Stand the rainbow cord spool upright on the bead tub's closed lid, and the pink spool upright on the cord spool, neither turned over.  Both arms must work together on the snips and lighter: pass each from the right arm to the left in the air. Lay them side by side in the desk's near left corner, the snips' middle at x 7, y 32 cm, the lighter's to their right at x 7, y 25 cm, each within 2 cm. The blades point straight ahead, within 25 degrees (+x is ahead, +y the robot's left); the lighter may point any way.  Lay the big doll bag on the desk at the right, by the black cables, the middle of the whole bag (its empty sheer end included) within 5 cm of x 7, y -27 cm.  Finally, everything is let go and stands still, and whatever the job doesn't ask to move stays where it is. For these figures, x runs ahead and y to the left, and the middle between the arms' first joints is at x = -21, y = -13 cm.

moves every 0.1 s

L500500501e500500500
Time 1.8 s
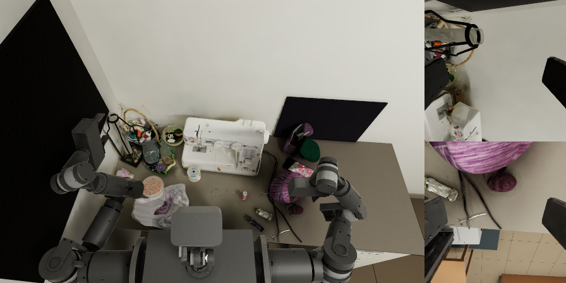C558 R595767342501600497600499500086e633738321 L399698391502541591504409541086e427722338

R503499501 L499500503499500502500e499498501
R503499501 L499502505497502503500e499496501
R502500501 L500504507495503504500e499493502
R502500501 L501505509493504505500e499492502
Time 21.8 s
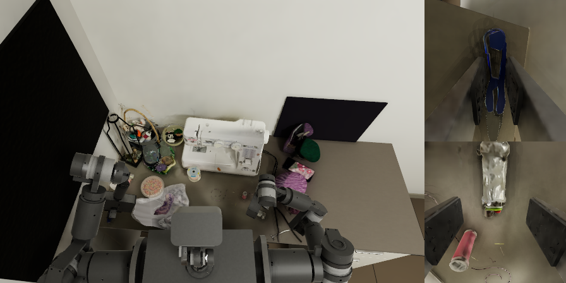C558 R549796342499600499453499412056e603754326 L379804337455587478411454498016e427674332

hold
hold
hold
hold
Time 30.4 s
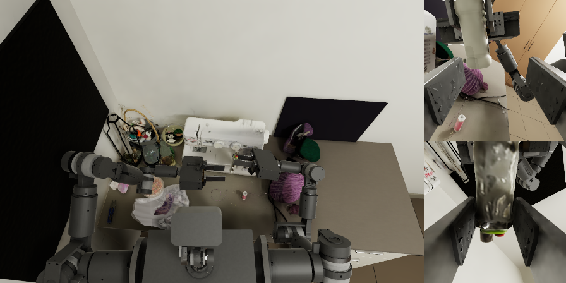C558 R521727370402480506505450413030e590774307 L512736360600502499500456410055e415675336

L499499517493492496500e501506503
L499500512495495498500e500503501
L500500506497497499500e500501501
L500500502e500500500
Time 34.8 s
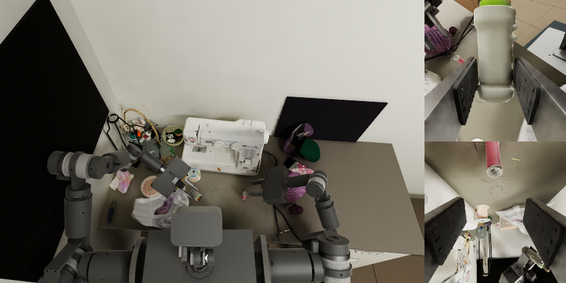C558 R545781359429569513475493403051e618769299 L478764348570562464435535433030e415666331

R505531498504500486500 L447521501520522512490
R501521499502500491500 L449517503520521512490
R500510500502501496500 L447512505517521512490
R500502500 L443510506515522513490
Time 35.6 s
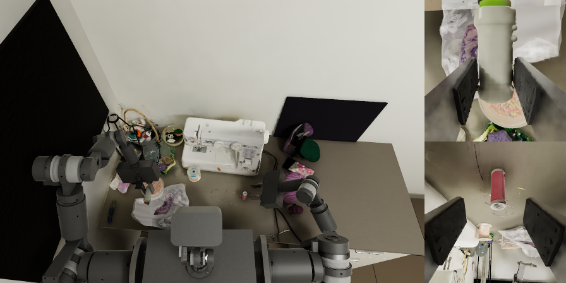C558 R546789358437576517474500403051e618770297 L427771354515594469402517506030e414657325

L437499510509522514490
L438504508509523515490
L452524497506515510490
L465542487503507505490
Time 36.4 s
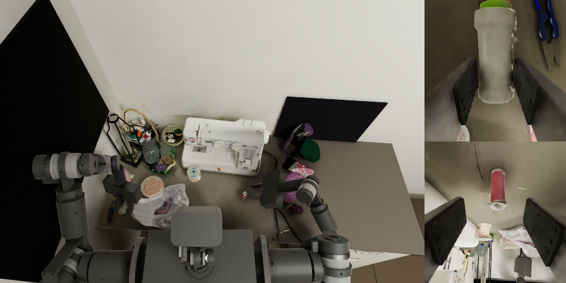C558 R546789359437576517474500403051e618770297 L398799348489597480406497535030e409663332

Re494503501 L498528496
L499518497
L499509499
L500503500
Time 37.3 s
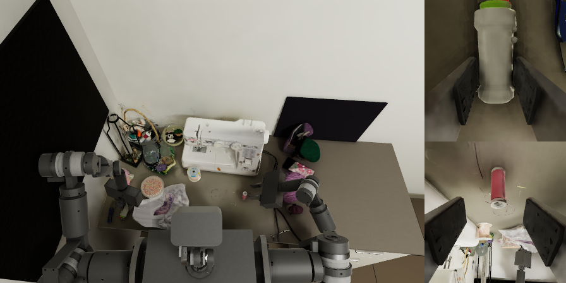C558 R545789359437576517474500403051e616771297 L398806347489597480406497535034e408669336

R492512500 L500500500500499500516
R486518501 L500500500500500500508
R482523503
R486518503
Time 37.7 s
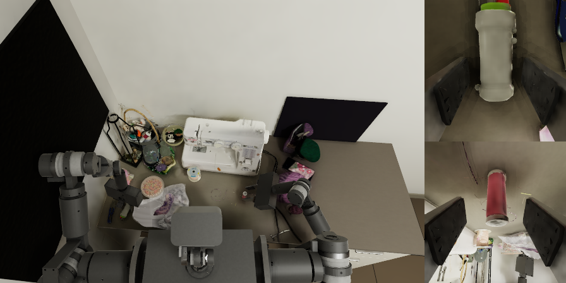C558 R540797359437576517474500404051e613773294 L398806347489597480406497534046e408668335

R490513502
R495507501499500500460 L501491500
R498501500499500500460 L502483501
R499500500500500500474 L502467504
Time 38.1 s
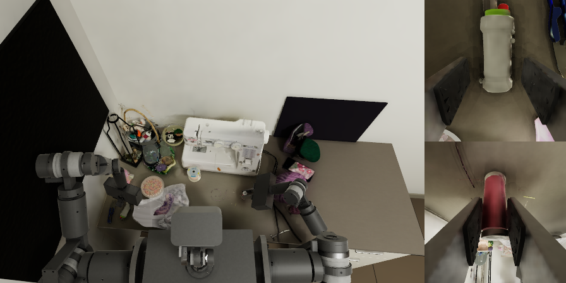C558 R538800360437576517474499404019e612774294 L399800347490597479406498534046e408664332

R500500500500500500482 L502453504e500469476
R500500500500500500482 L505443507501500502539
R500500500500500500482 L508437508501501503539
L516445507502501503516
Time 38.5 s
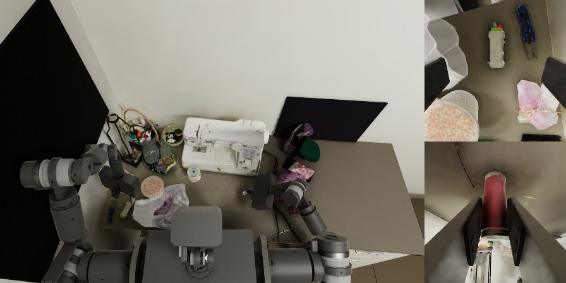C558 R538800360437576517474499403019e612774294 L402776350487597480406495534085e412651320

L523455505502500503500
L519469503e504490484
L513480502e495493492
Re495502499 L506491501
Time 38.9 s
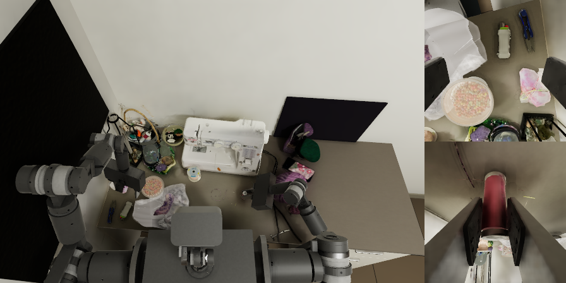C558 R537800360437576516474499403019e611774294 L409764350485597481406492534085e415647313

Re495502499 L501498500
hold
hold
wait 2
R499492500500501500490
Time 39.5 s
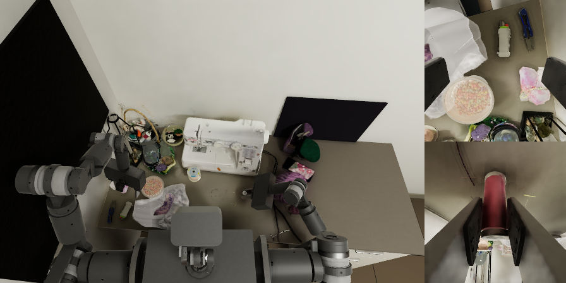C558 R537799360437576516474499404019e610774295 L409764351485597481406492534085e415647313

R498485501500503500490
R493473504501506500490
R488464506501509500490
R473463511500512500490
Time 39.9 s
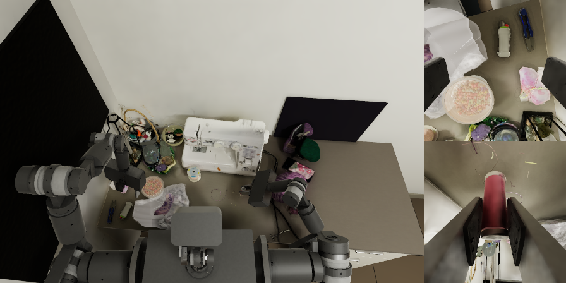C558 R533787362440576524462498408019e605773300 L409764351485597481406492534085e415647313

R460465517500514500490
R451478520501513500490
R446490523501512500490
R445494523501512500490e454490516
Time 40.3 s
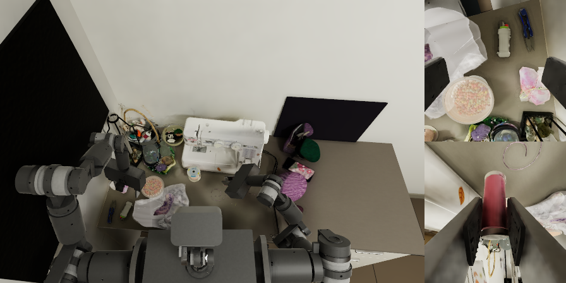C558 R512780371447577535443498418019e587769312 L409764351485597481406492534085e415647313

R445496522501511500490
R445496523501511500490
R445495522501511500490
R452496519501510500490e472474520
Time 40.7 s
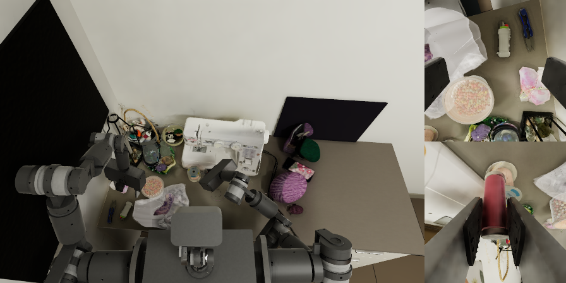C558 R489779381454577545429498429019e569762317 L409764351485597481406492534085e415647313

R459497516501509500490e480472521
R472497513501506499490
R480496507500503500490
R490499503e498490507
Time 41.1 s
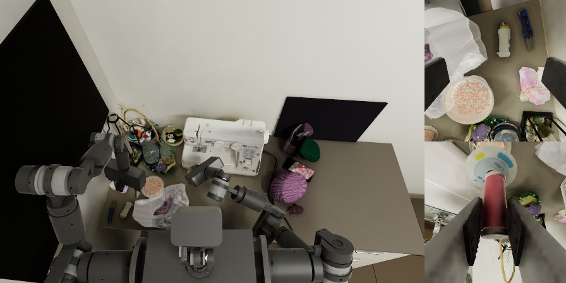C558 R478778385458577548423499436019e562754322 L409764351485597481406492534085e415647313

R497499500e504495506
hold
hold
hold
R499503504
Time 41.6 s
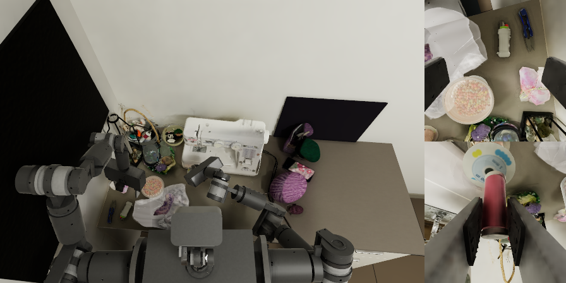C558 R477779386458577548423498436019e563753324 L409764351485597481406492534085e415647313

R498507509
R498510509e509493510
R498512508e511492511
R500511506
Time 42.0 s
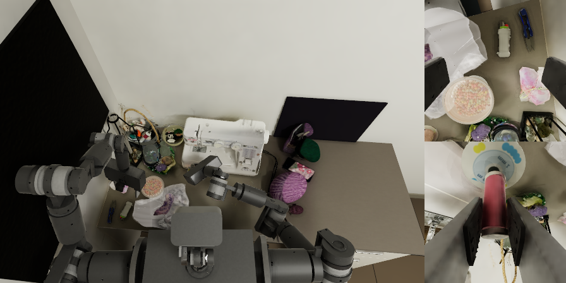C558 R476783389458577548424499436019e565751327 L409764351485597481406492534085e415647313

R500510502
R500506500
Re505496505
Re504495505
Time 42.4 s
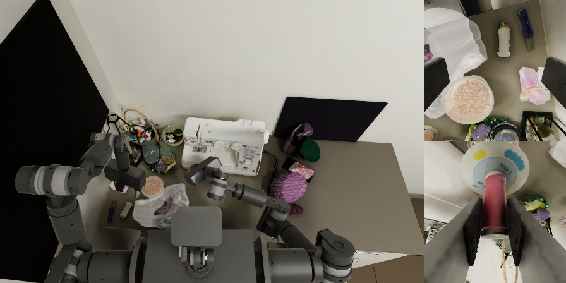C558 R476785389458577548423499436019e567751327 L409764351485597481406492534085e415647313

hold
hold
hold
R500500500500500500530
R500499500500500500530
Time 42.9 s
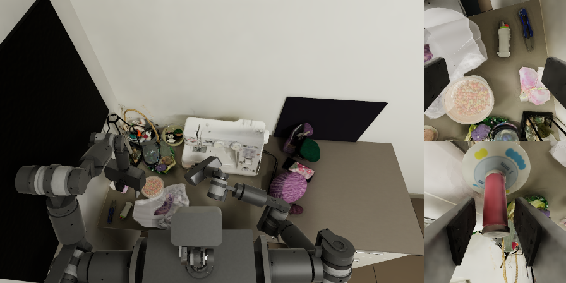C558 R476785389458577548423499436040e567750327 L409764351485597481406492534085e415647313

R500500500500500500516
hold
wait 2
L507500504501500500500
L513501508502500499500
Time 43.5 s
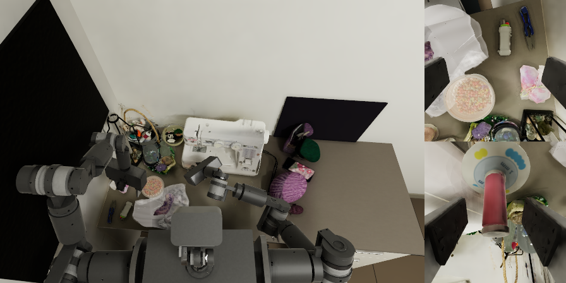C558 R476785389458577548423499436048e567750328 L411764352485597482406492534085e416647313

L524501515505499498500
Re506493507 L533501520507499497500
R503493496e509492509 L542503524508499496500e503506505
R508486493 L549505528509499495500e504508508
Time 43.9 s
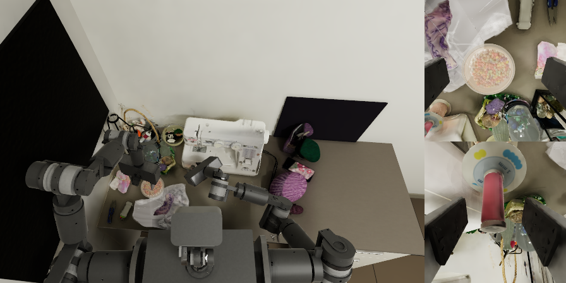C558 R477783388458577548424499435048e570749329 L427765361491599493405493531085e419649313

R516478485 L551507527509500495500
R523469479 L552509526509499495500
R536468478501493501500 L552512525509499495500
R547469477502486503500 L552513524510499495500e513516509
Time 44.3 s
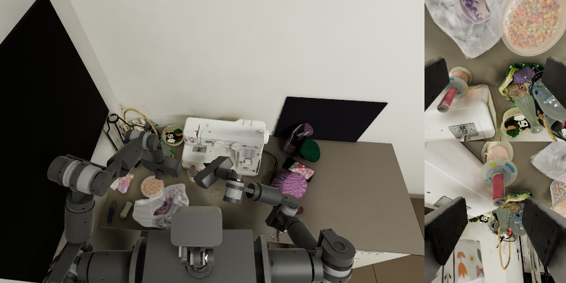C558 R487770381454575547427499431048e577749331 L447768372497600506404496529085e426654315

R553472480501484503500 L552515523510499495500e512517510
R555476480501484503500 L552517522509499495500
R556475480501484503500e548507489 L545516517508499496500
R555475480501484503500e541505487 L538514514507500497500
